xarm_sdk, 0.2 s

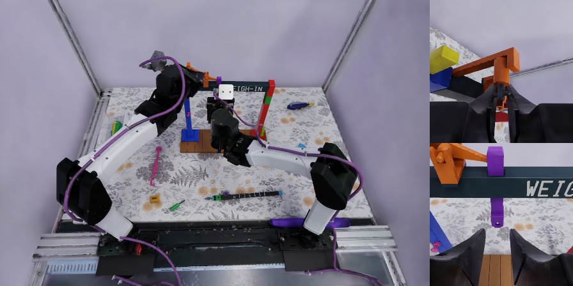R 389 -6 288, 100 -3 1, -3 -100 -1, 31. L 434 62 370, 97 -22 -14, -1 -55 83, 12. Camera -199 42 899, 57 -4 -82, -3 -100 2
right.set_servo_cartesian([388.9, -6.3, 287.8, -63.7, -89.2, -118.0])
right.set_gripper_position(296)
left.set_servo_cartesian([433.6, 61.8, 370.3, 99.4, -32.2, 72.1])
left.set_gripper_position(118)

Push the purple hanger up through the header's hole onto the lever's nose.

left.set_servo_cartesian([437.5, 59.6, 369.3, 98.8, -32.2, 73.2])
left.set_gripper_position(0)
